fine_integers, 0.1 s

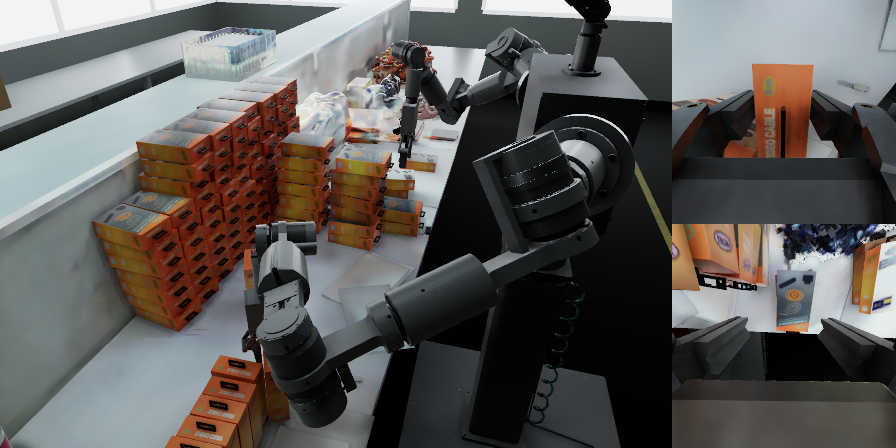R 333 -476 272, 2 1 -100, 0 -100 -1, 74. L 476 341 135, 7 -16 -98, -89 -46 1, 52. Camera 123 1049 942, 24 -82 -51, -96 -28 0
33320,-47574,27177,-31267,50,-368,7420,47565,34094,13540,25928,-15804,2204,5176

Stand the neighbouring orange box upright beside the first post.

33311,-47575,27167,-31270,46,-363,7420,47568,34090,13541,25914,-15796,2193,4422
